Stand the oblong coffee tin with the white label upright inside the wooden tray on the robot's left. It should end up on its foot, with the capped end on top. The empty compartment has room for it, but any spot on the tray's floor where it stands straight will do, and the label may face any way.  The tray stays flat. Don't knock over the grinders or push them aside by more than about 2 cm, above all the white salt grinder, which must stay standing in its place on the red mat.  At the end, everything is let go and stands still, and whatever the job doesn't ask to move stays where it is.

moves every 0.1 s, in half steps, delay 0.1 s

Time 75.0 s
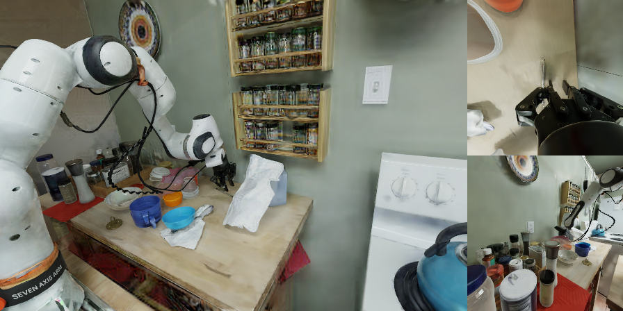C521 R481626481519596518571473565031e416492397

R451476469492502506500
R453486465492502506500
R464486467494502505500
R475492471495504503500
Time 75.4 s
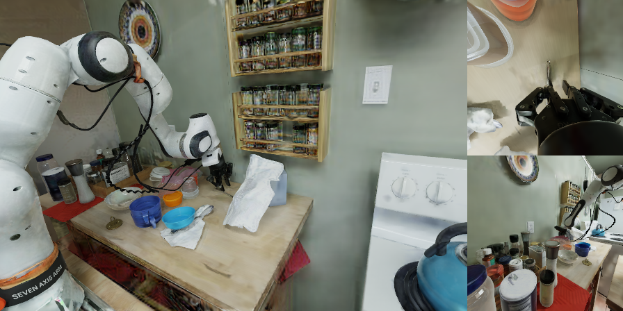C521 R477626480518597517571475566031e415490397

R481494477
R484498482
R488498484
R492500489
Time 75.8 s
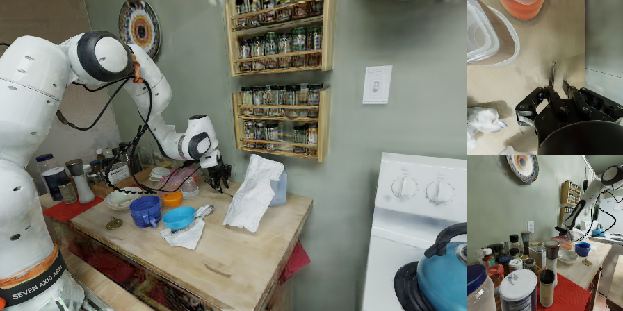C521 R475627478517597516571477566031e415490396

R492506489
R492510489
R492510489
R492510489
R492510489
R492510489
R492510489
R492510489
R492510489
R492510489
R497508495
R503506500
R509506506
R515506511
R520506515
R523506515
R519506509
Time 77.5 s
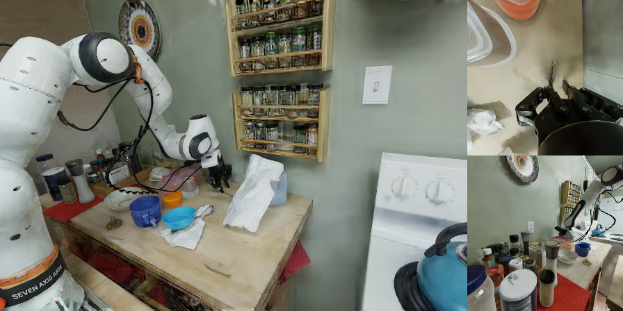C521 R476627480517597517572476566031e415491397

R519506506
R519508506
R517508503
R516508501
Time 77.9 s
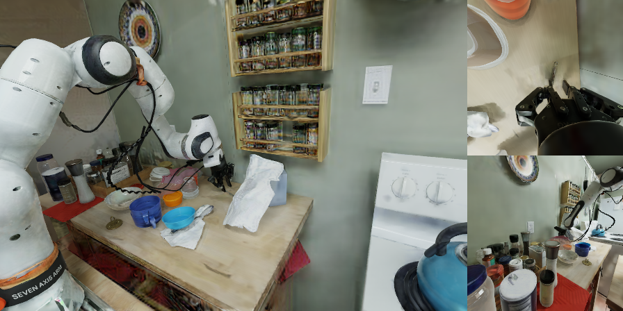C521 R479627482518597517572475565031e416492398

R513508501494502502500
R512508499494500502500
R508508497494500502500
R506508495494500502500
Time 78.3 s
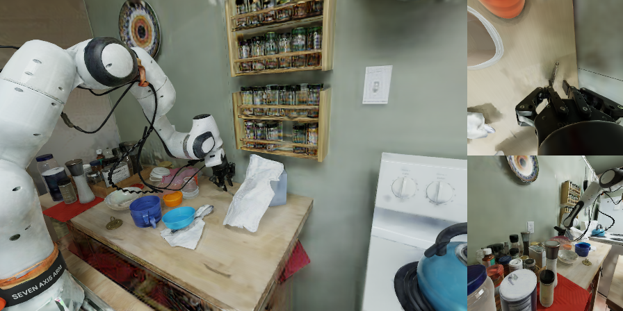C521 R480627483518597517572475565031e417493398

R505508494494500502500
R505508494494500502500
R505508494494500502500
R505508494494500502500
R505508494494500502500
R501500492494500502500
R498492487
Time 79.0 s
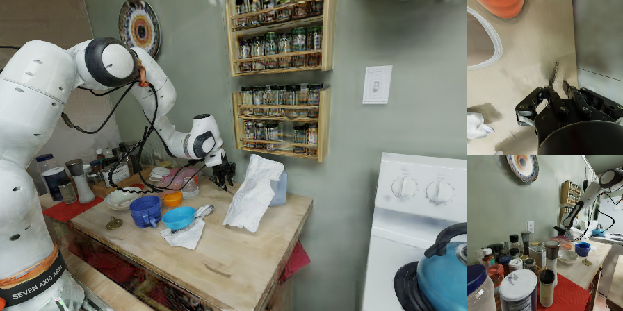C521 R480627483518597517572475565031e417493398

R496476484
R492460481
R482426461
R471394442
